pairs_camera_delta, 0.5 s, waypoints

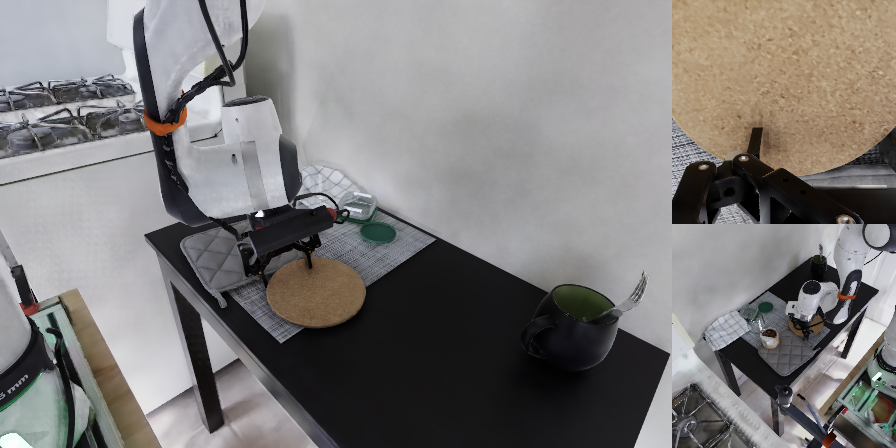R -93 100 756, 13 79 59, -88 37 -29, 88. Camera 499, 3 -85 -53

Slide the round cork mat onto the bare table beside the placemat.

position x=+1 y=-9 z=+19 rotation rx=+0.3 ry=-22.0 rz=-13.2
